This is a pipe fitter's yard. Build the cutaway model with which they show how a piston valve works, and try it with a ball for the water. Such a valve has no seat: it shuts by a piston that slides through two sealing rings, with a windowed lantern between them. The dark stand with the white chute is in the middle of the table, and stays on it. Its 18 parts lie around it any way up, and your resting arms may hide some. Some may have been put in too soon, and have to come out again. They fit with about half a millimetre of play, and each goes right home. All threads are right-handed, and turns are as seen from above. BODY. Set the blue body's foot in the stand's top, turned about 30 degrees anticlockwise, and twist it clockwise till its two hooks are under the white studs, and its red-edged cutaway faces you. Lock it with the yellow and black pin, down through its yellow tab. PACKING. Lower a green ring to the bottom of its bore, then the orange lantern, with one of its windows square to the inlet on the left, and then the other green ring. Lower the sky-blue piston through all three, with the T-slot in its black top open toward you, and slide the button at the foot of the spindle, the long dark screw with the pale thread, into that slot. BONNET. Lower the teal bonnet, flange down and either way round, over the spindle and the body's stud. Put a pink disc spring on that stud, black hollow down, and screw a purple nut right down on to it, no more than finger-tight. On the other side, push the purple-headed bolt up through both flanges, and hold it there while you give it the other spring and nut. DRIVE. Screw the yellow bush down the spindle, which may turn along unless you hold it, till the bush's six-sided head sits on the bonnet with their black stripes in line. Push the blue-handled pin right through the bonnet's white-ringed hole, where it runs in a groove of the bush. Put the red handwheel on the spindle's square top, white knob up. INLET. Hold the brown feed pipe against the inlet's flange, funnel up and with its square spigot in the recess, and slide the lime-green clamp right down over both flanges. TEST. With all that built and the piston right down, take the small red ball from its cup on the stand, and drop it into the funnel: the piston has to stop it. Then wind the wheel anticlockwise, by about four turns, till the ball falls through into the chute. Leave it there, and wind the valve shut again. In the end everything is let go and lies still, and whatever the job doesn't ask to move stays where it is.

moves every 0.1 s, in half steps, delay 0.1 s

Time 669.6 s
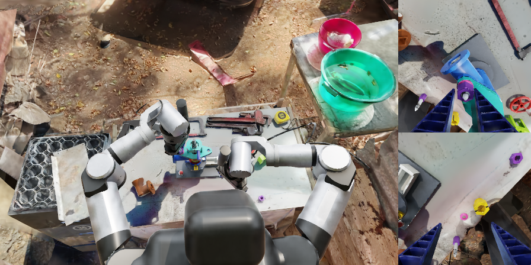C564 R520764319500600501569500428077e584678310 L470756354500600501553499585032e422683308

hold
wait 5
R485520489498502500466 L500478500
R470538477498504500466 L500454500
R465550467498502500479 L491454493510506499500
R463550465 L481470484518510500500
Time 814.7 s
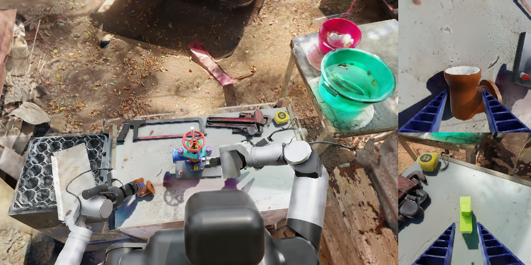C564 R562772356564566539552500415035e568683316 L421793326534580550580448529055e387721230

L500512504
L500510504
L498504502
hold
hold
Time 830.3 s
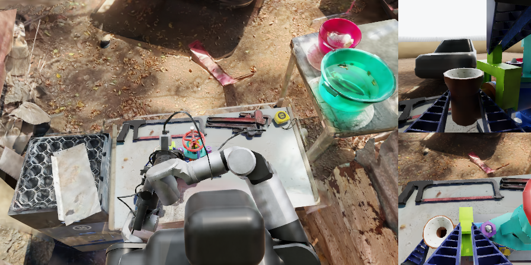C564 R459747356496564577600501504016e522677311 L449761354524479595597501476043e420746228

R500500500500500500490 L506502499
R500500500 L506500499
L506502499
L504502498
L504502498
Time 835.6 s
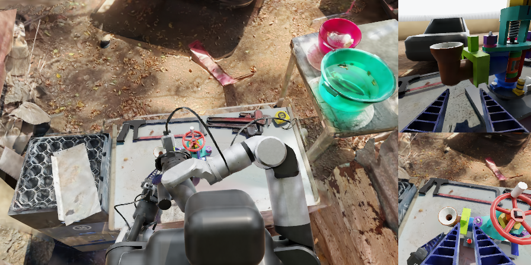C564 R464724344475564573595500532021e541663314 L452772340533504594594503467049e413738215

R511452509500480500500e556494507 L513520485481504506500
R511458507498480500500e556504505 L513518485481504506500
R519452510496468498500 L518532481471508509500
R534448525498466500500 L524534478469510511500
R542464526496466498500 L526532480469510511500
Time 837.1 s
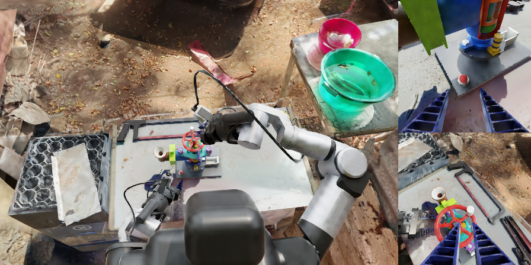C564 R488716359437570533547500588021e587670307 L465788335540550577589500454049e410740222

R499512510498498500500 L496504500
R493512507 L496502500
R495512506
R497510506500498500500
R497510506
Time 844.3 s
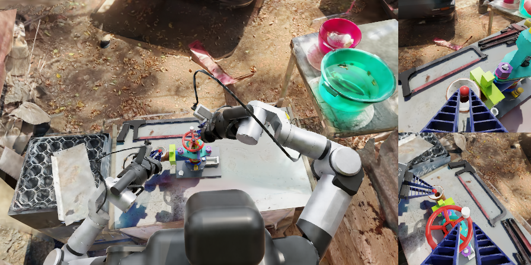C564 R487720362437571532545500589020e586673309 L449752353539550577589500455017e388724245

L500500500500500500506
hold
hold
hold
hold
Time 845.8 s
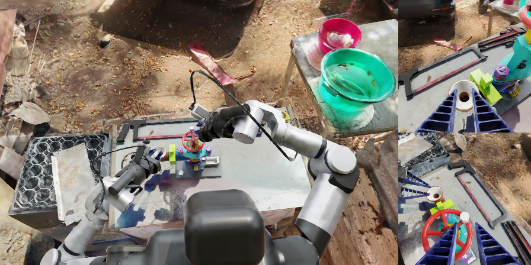C564 R484723364437570532545500590030e583675310 L448746352539550577589500455025e386721244

R485516507 L485478467
R488514505 L486482475
R492508503 L491488483
R496504500 L493490485
L493490485
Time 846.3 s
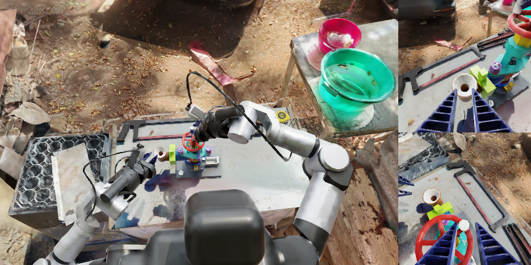C564 R481726366437570532545500589030e580676312 L445742345539550577589500455025e382716238

L493492487
L495494490
L495494492
L495494492
L495494490
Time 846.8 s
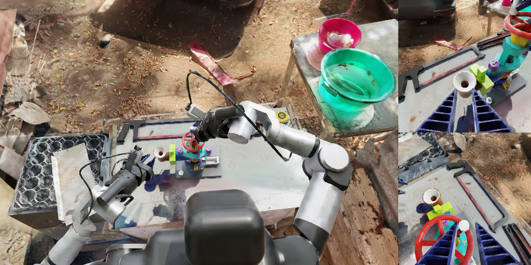C564 R481726366437570532545500589030e580676312 L444740343539550577589500455025e381713236

L497496492
L498498496
hold
hold
hold
R500500500500500500479
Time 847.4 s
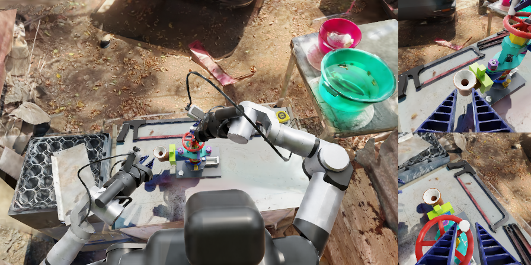C564 R481726366437570532545500589030e580676312 L443740342539550577589500455025e381712234

R500500500500500500479
R500500500500500500489
R500500500500500500495
R500500500500500500495
R500500500500500500495
R500500500500500500504
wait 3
R488500497
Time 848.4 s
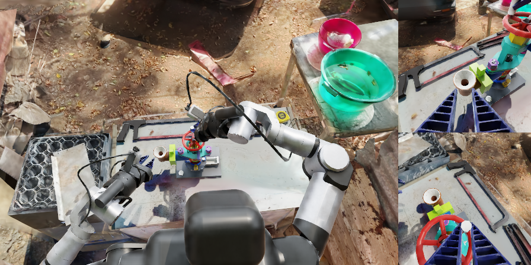C564 R481726366437570532545500589014e580676312 L443740342539550577589500455025e381712234

R478498494
R468498481
R460498470
R466498455
R478498448
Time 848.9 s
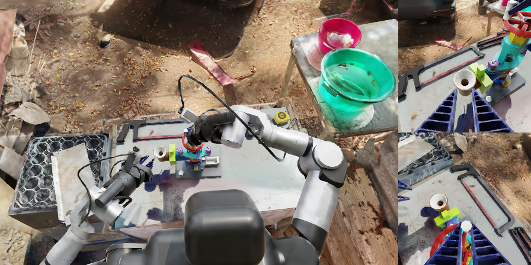C564 R473725360436570532545501589014e577675313 L443740342539550577589500455025e381712234

R495498445
R509498445
R524498450
R536498455e540506483
R547498470e546510478
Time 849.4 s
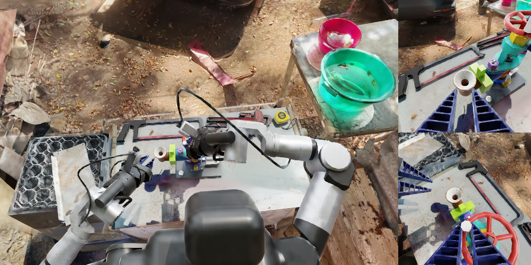C564 R476725347436570532545500589014e583674310 L443740342539550577589500455025e381712234

R552498480
R556498499
R555498509
R548500526
R541500538
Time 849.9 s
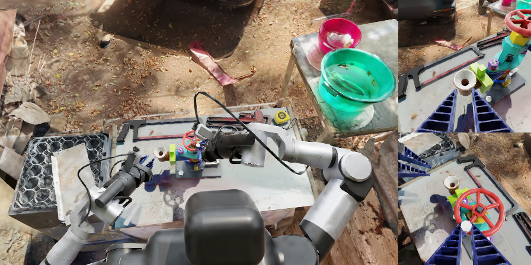C564 R489724347436570531544500590014e592674305 L443740342539550577589500455025e381712234

R530498549
R519498556
R501498556
R489498557
R474498548e457520528
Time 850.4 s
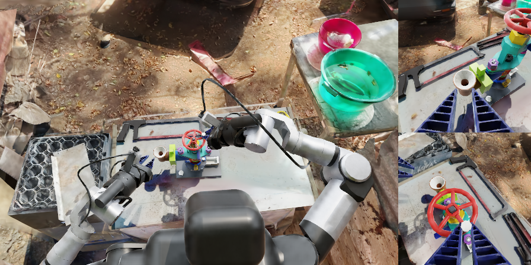C564 R491724360436570531544500590014e590676306 L443740342539550577589500455025e381712234

R464498539e453518530
R454498524
R449498514
R448498495
R451498482
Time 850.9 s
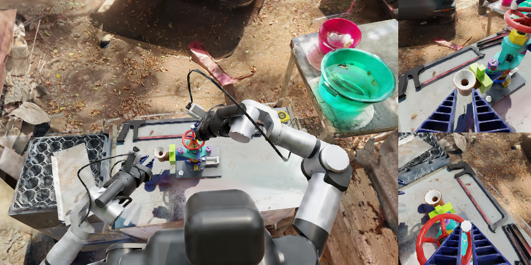C564 R479723365436570532545501589014e580678312 L443740342539550577589500455025e381712234

R461498466
R466498457
R480498448
R491498443
R511498445e521506492
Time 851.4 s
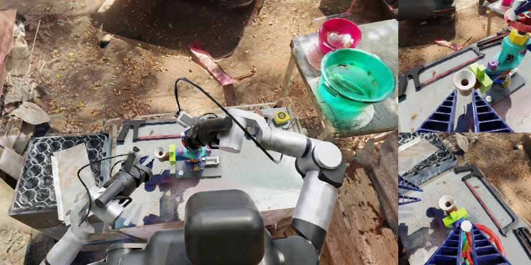C564 R472723354436570532545501589014e578677313 L443740342539550577589500455025e381712234

R523498448e529508489
R538498459
R547498468
R554498483
R555498495
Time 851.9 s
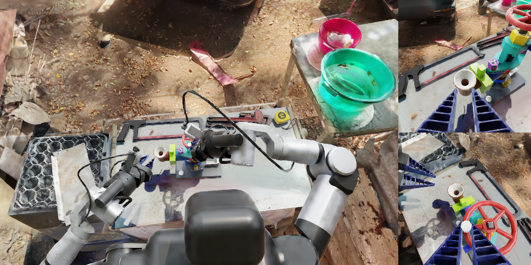C564 R482722345436570532545500590014e586677309 L443740342539550577589500455025e381712234

R553498513
R550498524
R539498540
R532498549e504516496
R515498556e489518509
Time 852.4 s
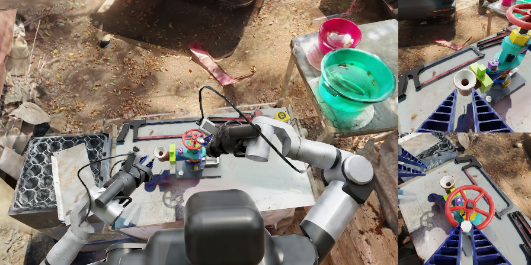C564 R492721352436570531544500590014e592677305 L443740342539550577589500455025e381712234

R503498556
R487498553
R476498550
R481498528
R478498516
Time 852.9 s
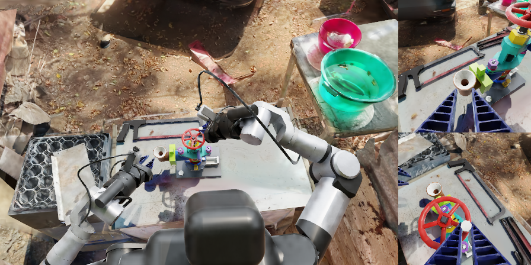C564 R489721363436570531545500589014e586680309 L443740342539550577589500455025e381712234

R471498515
R471498513
R485498509
R488498503
R486498499
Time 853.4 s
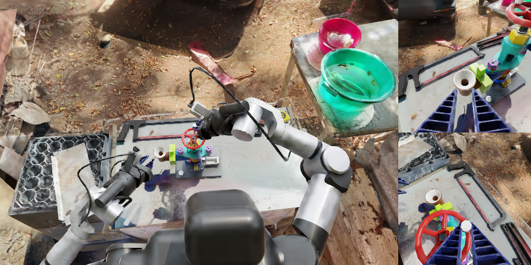C564 R483721366436570532545500589014e581680312 L443740342539550577589500455025e381712234

R484498499
R486498499
R488498499
R490500499
R490500499
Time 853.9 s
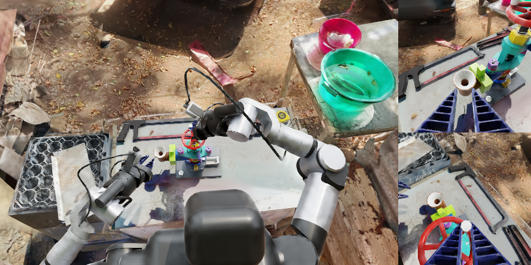C564 R479721365436570532545500589014e578680313 L443740342539550577589500455025e381712234

R490498499
R494498499
Re496508502
Re498508502
hold
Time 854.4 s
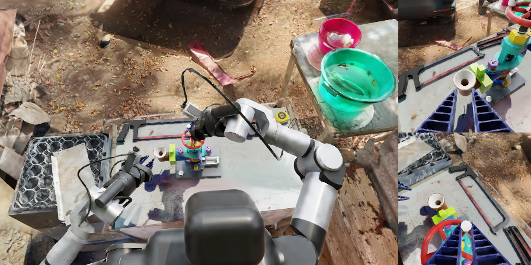C564 R478721365436571532545500590014e576680313 L443740342539550577589500455025e381712234

R483498486
R466498471
R466498453
R478498448
R495498443
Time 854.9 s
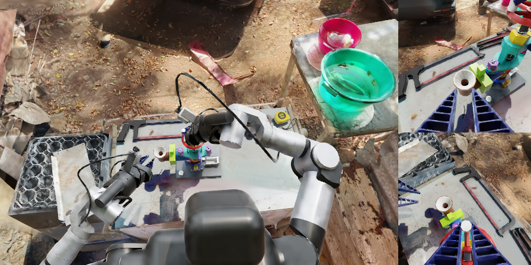C564 R472720357436570532545501589014e576680313 L443740342539550577589500455025e381712234

R509498443
R524498450
R536498457
R547498472e544510480
R552498480e546512476
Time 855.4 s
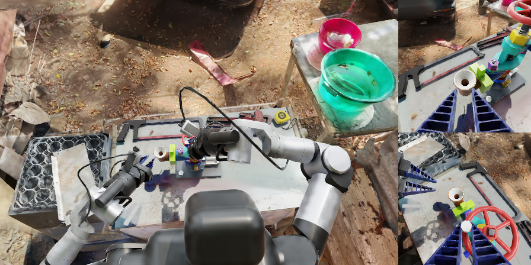C564 R479720346436570532545500589014e583679310 L443740342539550577589500455025e381712234

R554498499
R555498511
R548498526
R541498538
R528498551
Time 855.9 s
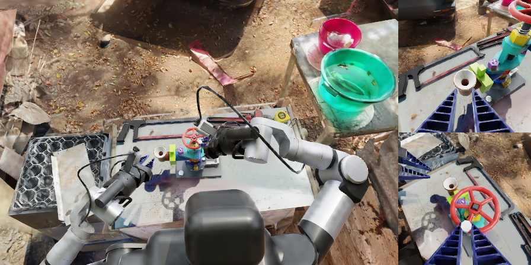C564 R491719349436570531544500590014e591680306 L443740342539550577589500455025e381712234

R519498558
R499498556
R487498555
R472498546
R463498537
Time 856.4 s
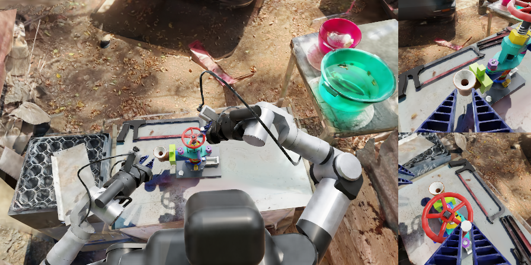C564 R490719363436570532545500589014e586681309 L443740342539550577589500455025e381712234

R454498522e448512526
R449498512e448512524
R448498493
R451498482
R459498466
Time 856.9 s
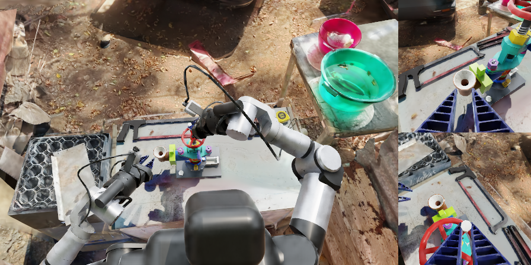C564 R477718364436570532545500589014e576683313 L443740342539550577589500455025e381712234

R466498455
R481496446
R491496443
R511498447
R524498450
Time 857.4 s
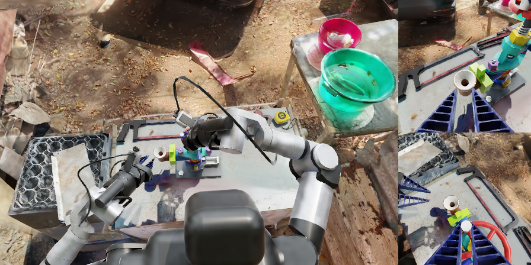C564 R473717351436570532545500589014e576682313 L443740342539550577589500455025e381712234

R538498459
R547498468e542512482
R554498485e544514478
R554498497
R553498515
